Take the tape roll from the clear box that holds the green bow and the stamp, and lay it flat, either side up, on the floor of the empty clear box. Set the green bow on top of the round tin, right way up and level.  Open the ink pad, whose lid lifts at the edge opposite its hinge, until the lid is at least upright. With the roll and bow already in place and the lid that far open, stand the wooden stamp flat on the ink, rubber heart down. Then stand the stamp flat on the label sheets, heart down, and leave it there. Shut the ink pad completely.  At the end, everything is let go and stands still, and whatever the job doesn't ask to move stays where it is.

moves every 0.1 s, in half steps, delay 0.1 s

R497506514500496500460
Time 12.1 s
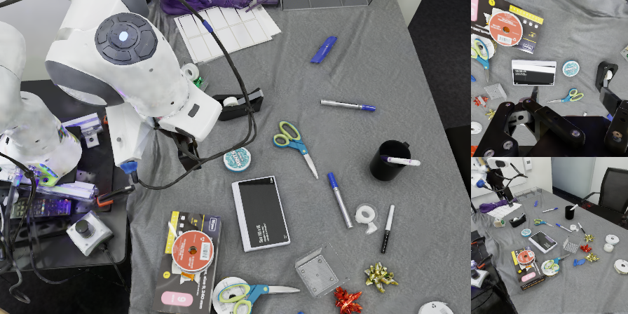C563 R473678343512598514476489596089e352586363

R495514530500492497460
R488532571500482494460
R480546606500472492460
R473556638502464490460
R467562655502458487469
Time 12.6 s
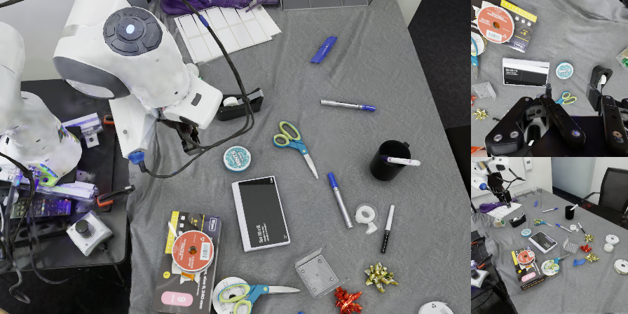C563 R472684353511598514468490594051e351586362

R464562661503456486479
R463564662504456485488
R463564659506458486500
R464564658506458486500
R465564657504456487500
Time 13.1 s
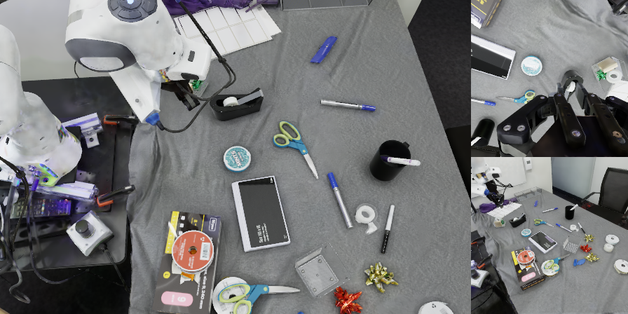C563 R466697383512598517443493582025e349587360

R467566655504456487500
R471574654503458489500
R475580650502458490500
R483590640500460492500
R488596631499464493500
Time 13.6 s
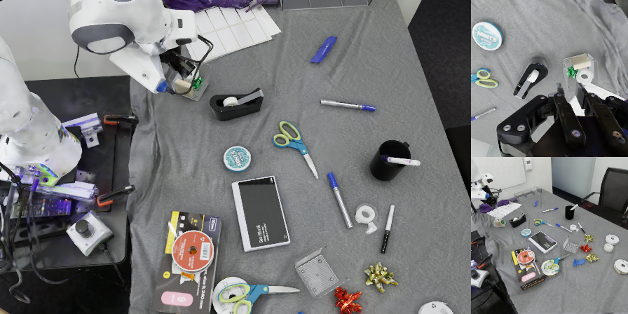C563 R459709414515596524423496563025e359585359

R499600605497470494500
R507600582497476497500
R520588558497484497500
R531578543496488496500
R532562530496490496500
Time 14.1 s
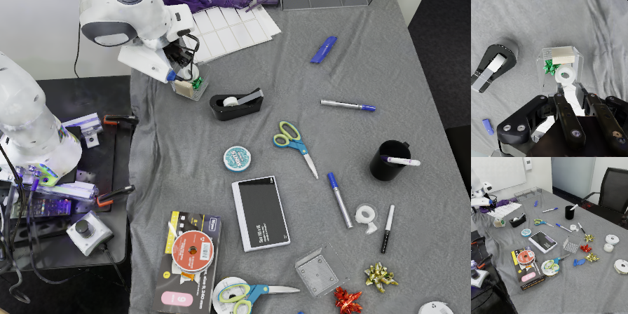C563 R454725432512595527413497550025e379583372

R529548524496492496500
R528530515496494496500
R525516509496496496500
R521506505
R518500502
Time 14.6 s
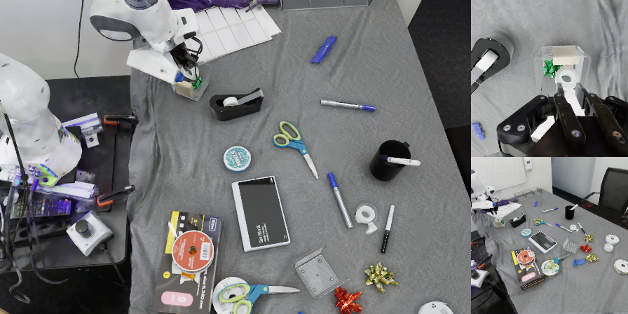C563 R456732436512596526411498546025e387585384

R516500502
R514500500
R511500500
R508502500
R504502501
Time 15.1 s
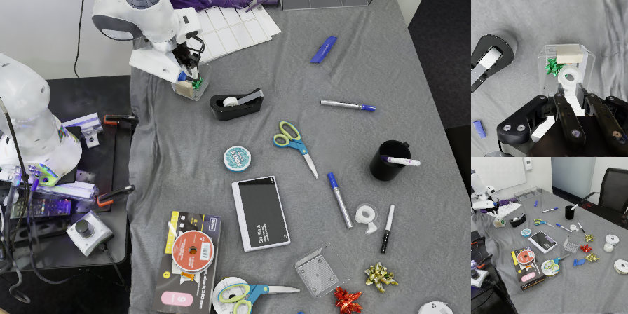C563 R458732436513596525411500546025e387585385

hold
hold
hold
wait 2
R499504501
R500510503
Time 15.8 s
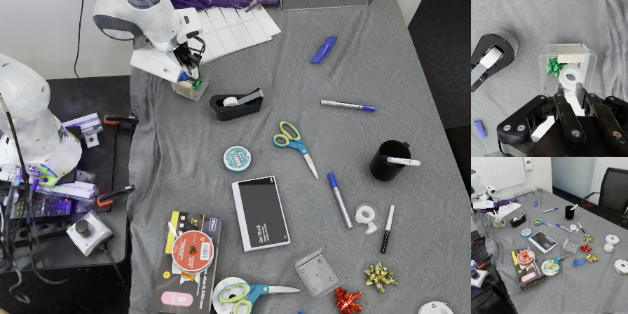C563 R458733436513596525411500546025e388585386

R503518506
R503526509
R504534513
R505538514500500500500
R505542514
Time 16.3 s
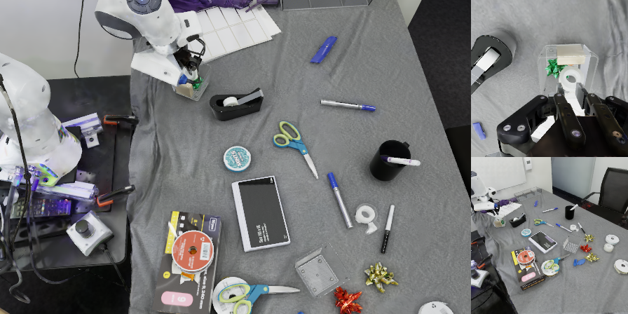C563 R458736437513596526411499546025e389587391

R508542514
R511546514497502500500
R514546514
R514546511
R515546510
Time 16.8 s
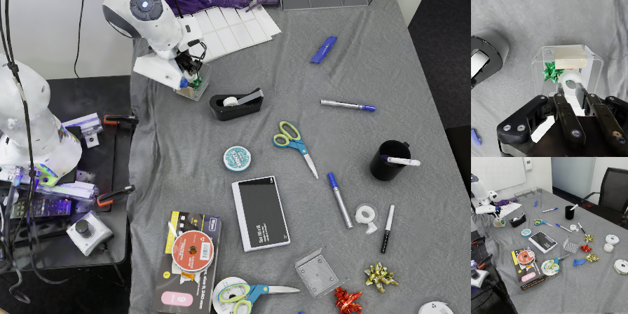C563 R458743439513596526412500547025e393591400

R514540509
R514534509
R513528510
R513524510
R510522510
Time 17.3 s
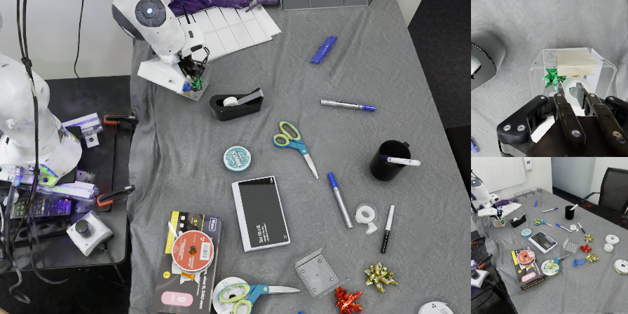C563 R459750440514596525412501547025e397595407

R510522510
R508520509
R506516509
R506510509
R504506507
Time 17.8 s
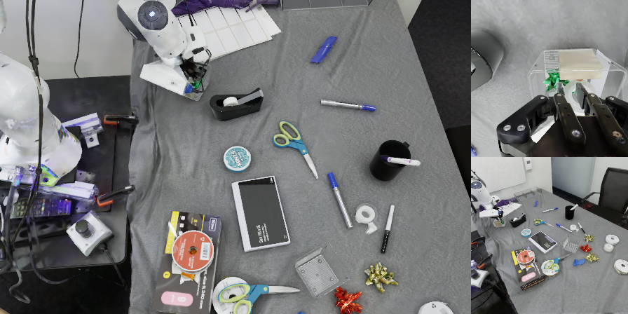C563 R460753441514596524412501547025e399598411

R504502507504502501475
R503500506504502501475
R503498506504502501479
R501498504504500501486
R501498504504500501486
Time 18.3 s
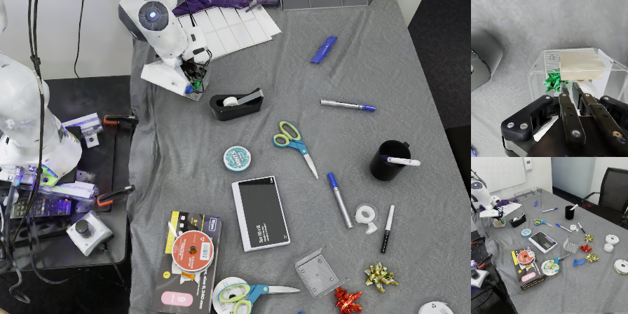C563 R461754441514596524412501548014e400598411

R500498503504500501486
hold
hold
R500496503
R500496503
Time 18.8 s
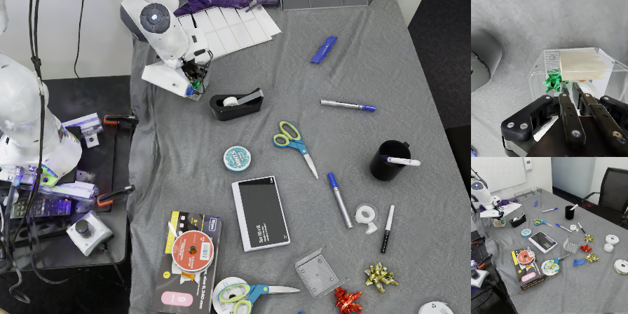C563 R461754442514596526412500548014e401598410

R499496501
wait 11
R496488496
R494476494
R494462491
R494450489
R495434486
R495424483497502500490
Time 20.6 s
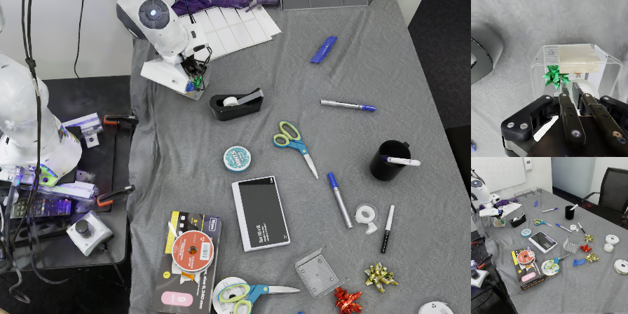C563 R461749442513595527411499546014e398595406

R495416483
R492414486
R490420487499502499490
R490426487
R495434480499502501490
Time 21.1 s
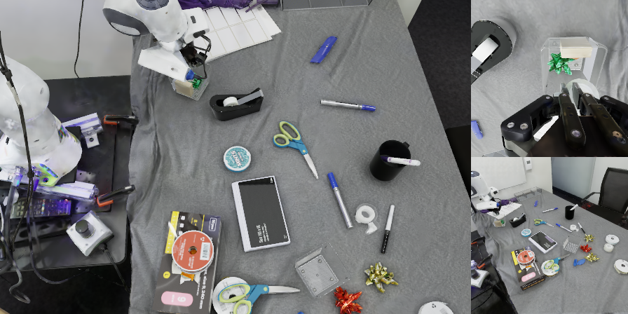C563 R462735440513596526411500545014e391588392

R500438475
R519448448494504506490
R538456421491504506490
R562470386484502507490
R578482362480502508490
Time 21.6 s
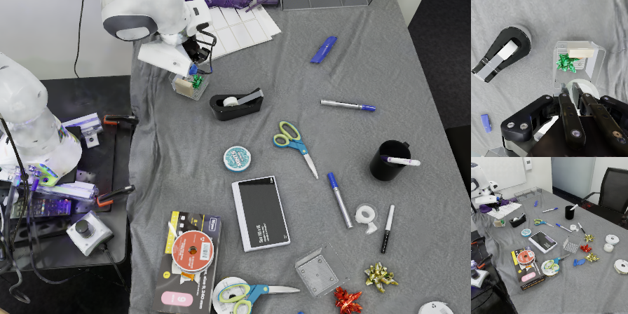C563 R465725432512597523410501543013e386584378

R592490351477502508490
R602496350476500510490
R608500350474498508490
R612508349472494508490
R617514345469494508490
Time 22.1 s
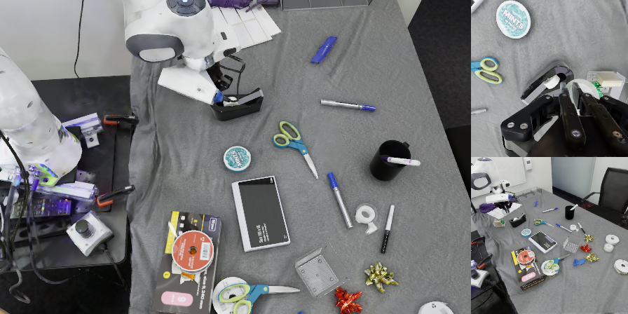C563 R480722404508599513410501544013e388584373

R618518343467494509490
R621520340466492511490
R622520339466492511490
R624520338466492511490
R624520335466492511490
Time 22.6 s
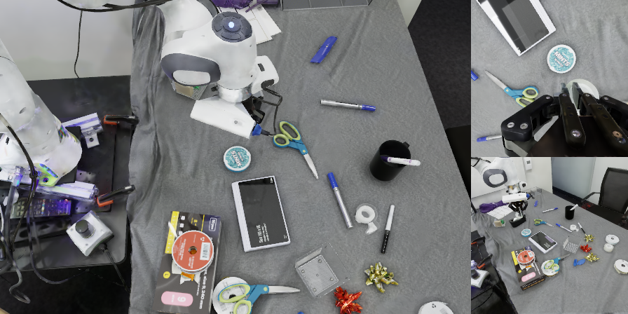C563 R498721375503600500409503541013e399588377

R624518335464492512490
R624518335464492512490
R624518335464494512490
R625518336466494514490
R627520335466492514490
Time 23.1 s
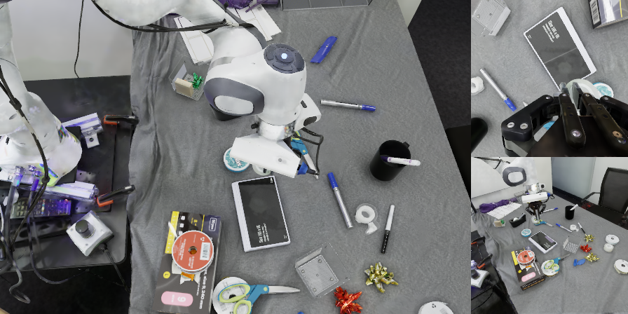C563 R516721346499599486408505538013e417597380

R627520335466492514490
R627520338466492514490
R627522340466492514490
R619528359470492512490
R612536374472494511490
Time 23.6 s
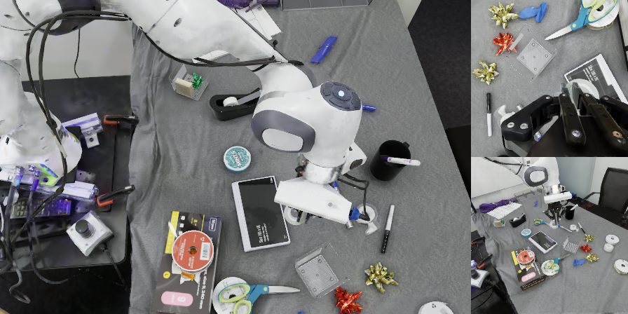C563 R534721316495596471407506535013e434612377

R595554402476494510490
R582570423479494510490
R563570450483494508490
R550564468486496505490
R538544485487496504490
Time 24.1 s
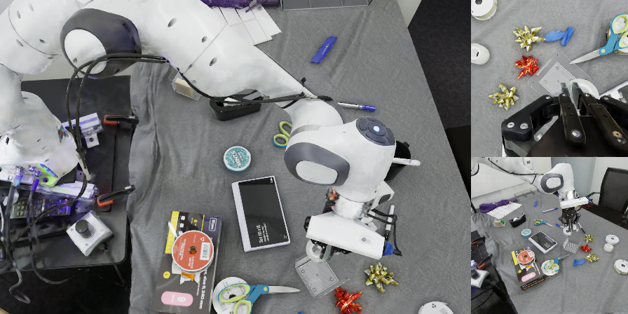C563 R545728299492592463406505533013e446629370

R531526495491496503490
R525514500491498503490
R521510502493498501490
R517512500493498501490
R516514499493498501490
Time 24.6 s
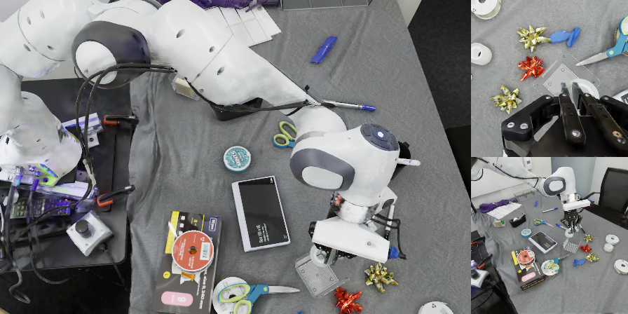C563 R547731298492592461405505532013e448634369

R514514500494500503490
R511512500
R508506500
R504500499
hold
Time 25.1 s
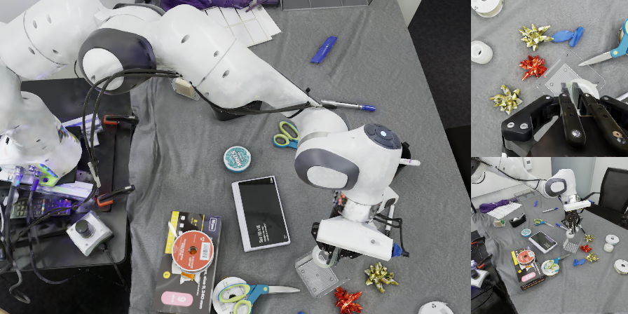C563 R549733298491590458405504531013e449637369

R500494500
R499496501
R497498503
R497500503
R497500503
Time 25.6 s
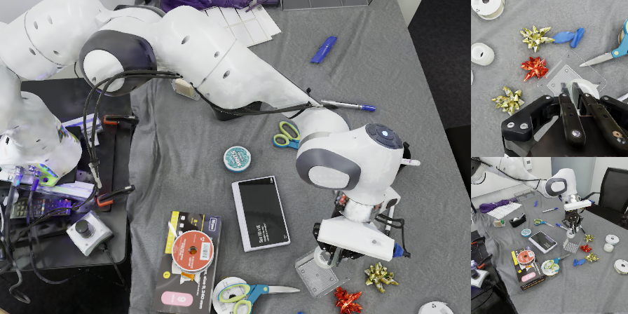C563 R549733298491590458405505532013e449638368

R497500503
R496500501
R496500501
R496500501
R496500501
R496500501
R496500501
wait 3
R500496503
R500496503
R499510499
R497524494499500499490
R497540489
R500552486496500499490
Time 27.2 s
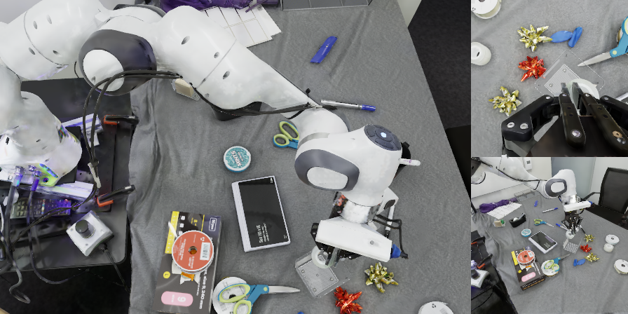C563 R548734298490590459405504532013e449638368

R502556482
R505560479494500497490
R506562475496500496490
R506562475
R507556476
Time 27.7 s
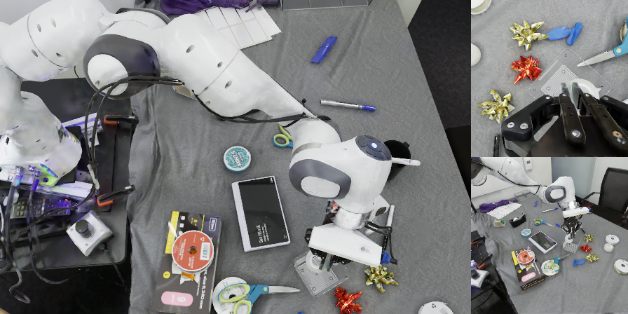C563 R546742297489590458406504533013e450640368

R507552479
R510544482
R510542482
R512538483
R512538480
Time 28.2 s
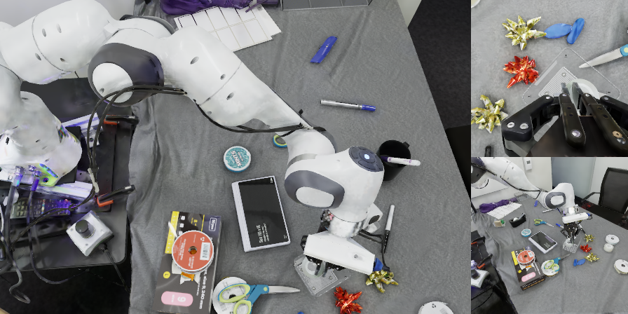C563 R545749295489590458406504533013e451643367

R513534482
R514530483
R516522485
R517518486
R519514488497498497514
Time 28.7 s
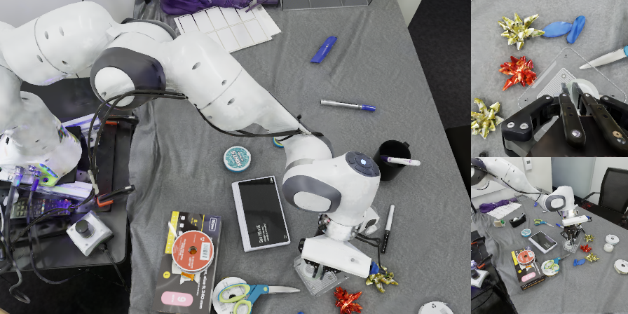C563 R544752294489590458406504533013e451645366

R519514488497498497513
R519514488497498497513
R516514487497498497505
R513512490
R509508494
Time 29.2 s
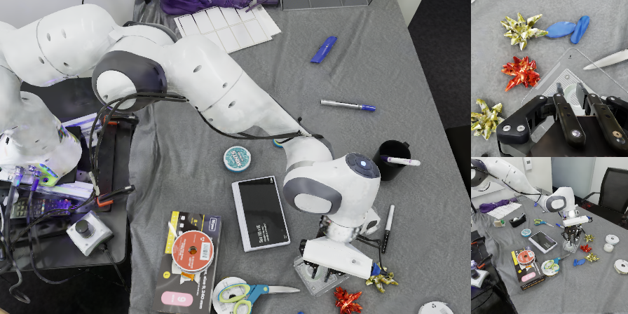C563 R545753293490590458405505532026e451646366

R504502499
hold
R499496501
R499496501
R496496501
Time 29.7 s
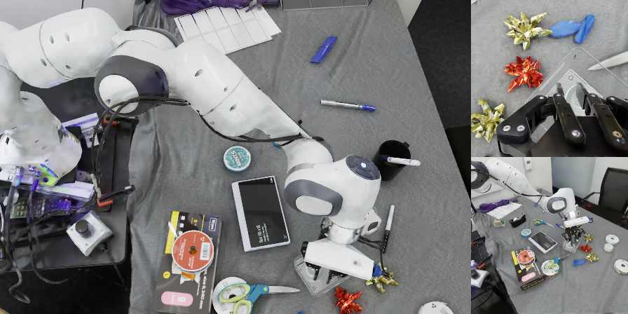C563 R546754292491590457405506532026e452648365

R496498501
R496498501
R496498501
R496498501
R496498501
R496498501
R496498501
R496498501
R496498501
R497498503
R497498503
R497498503
R497498503
R497498503
R497498503
R497498503
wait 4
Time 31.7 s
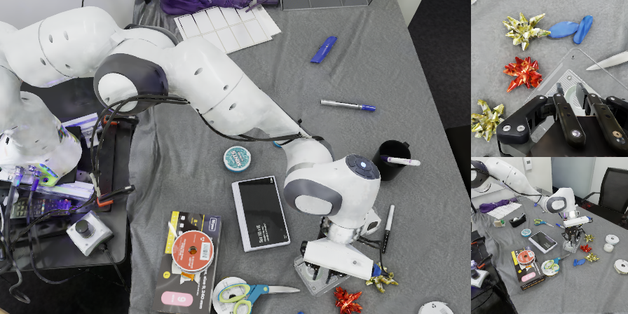C563 R546754293491590457405506532026e452647365

hold
R503488503
R506476506
R507462510
R506454511
R504438516
R504428518
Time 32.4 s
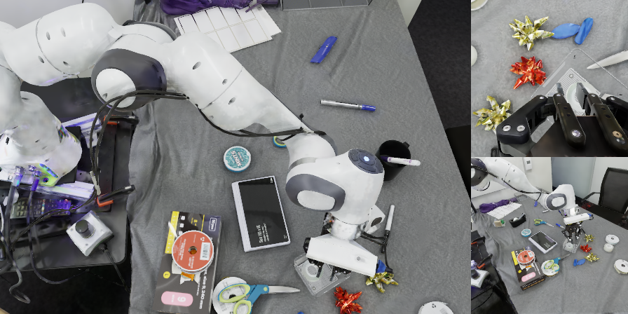C563 R548749294492590457406507532026e451645366

R504416524
R501408530
R481424549501504501500
R461444569503508500500
R429472602507516496500
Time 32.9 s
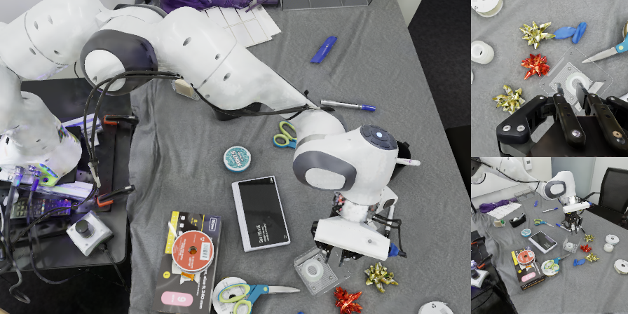C563 R550734300493591458406508534026e448636370

R406490627509522494500
R393498646511524492500
R386498653514524489500
R382496654514524486500
R382494651516526485500
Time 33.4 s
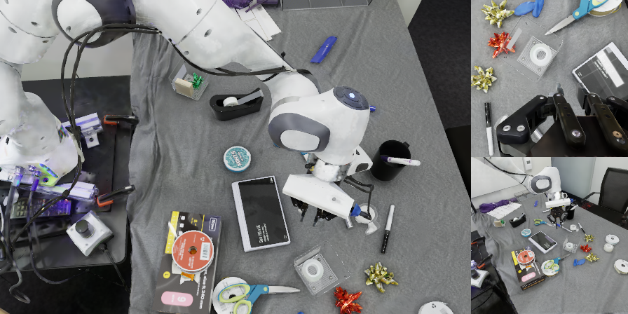C563 R535733325491593465412509547026e439620381

R383492650516526485500
R386492650516526485500
R389490650516526485500
R393490649516526482500
R396490649516526482500
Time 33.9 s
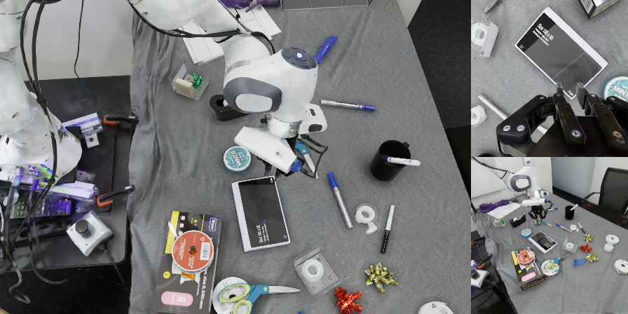C563 R515734354493597475422510562026e424604389

R399488646516526482500
R401488644516526482500
R405486643514526483500
R406486642514526483500
R409484642513526482500
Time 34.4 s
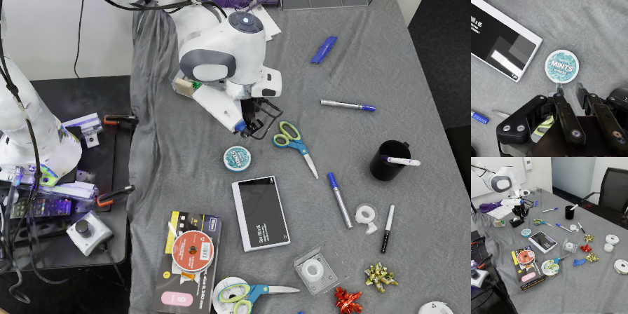C563 R495735384498599486436509576026e408593390

R412484642513524482500
R413484643513524482500
R416486646516524482500
R417486647516524482500
R425488638513522482500
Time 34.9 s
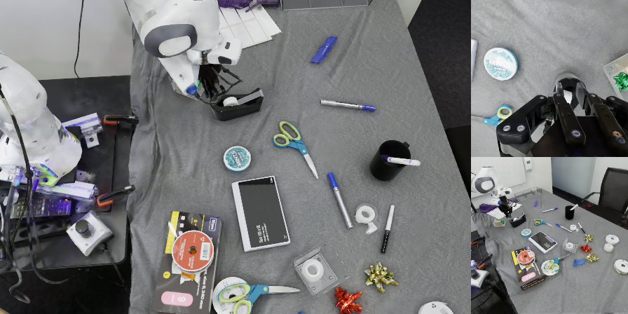C563 R475735413505600494451507587026e397588388

R430488629512522483500
R445494610510518485500
R459498593510516487500
R478502566507510490500
R494504545503508492500
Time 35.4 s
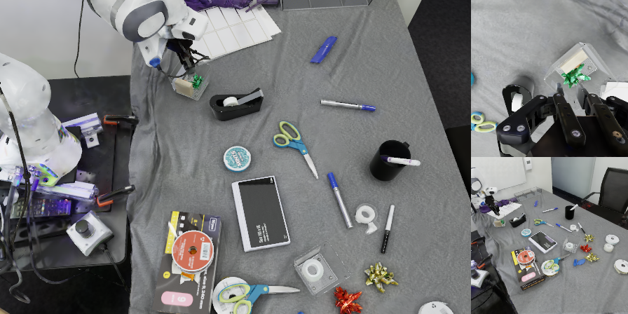C563 R460736435511599501464503593026e391587389

R510502527502504493500
R518502516500500494500
R522502512499498493500
R523502509499498493500
R523502509497498494500
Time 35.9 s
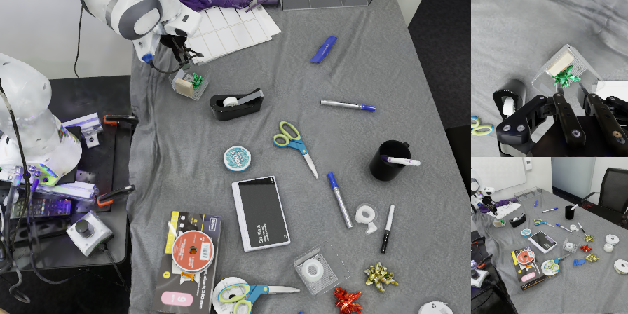C563 R457736438512599502467502594026e391587389

R523502509499498496500
R521502507
R520502506
R515502504
R510502502
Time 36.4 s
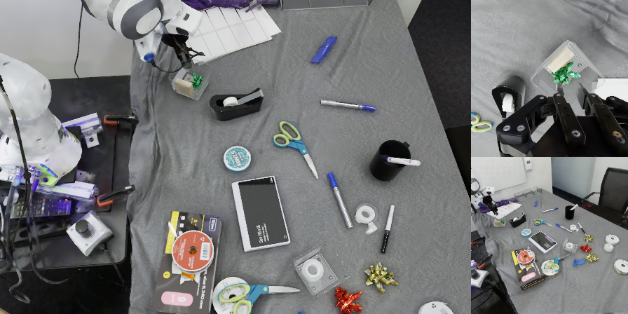C563 R459736439514599502466503594026e391587390

R504500501
hold
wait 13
R500514500
R503530503499500499500
R506548503
